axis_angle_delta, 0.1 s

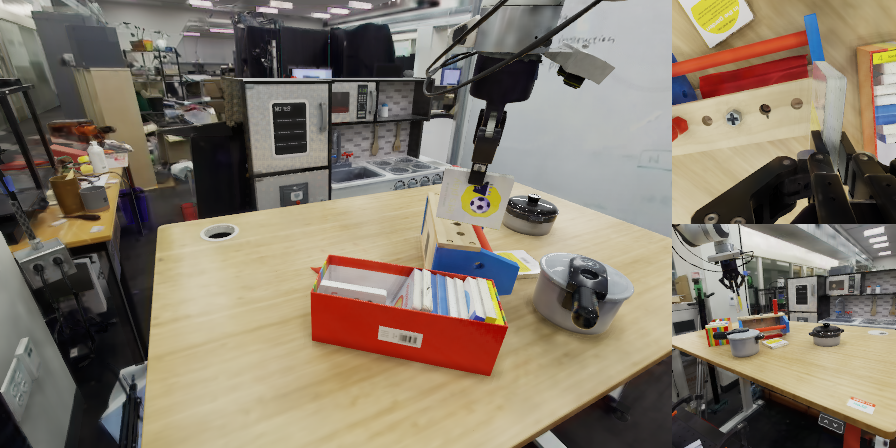R 552 202 241, 8 -7 -99, -58 81 -11, 13. Camera 249 639 392, 77 -46 -45, -51 -86 2

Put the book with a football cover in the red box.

position: 1.5 4.5 0.1; rotation: -0.63 0.37 0.68 1.4; gripper: 0.0
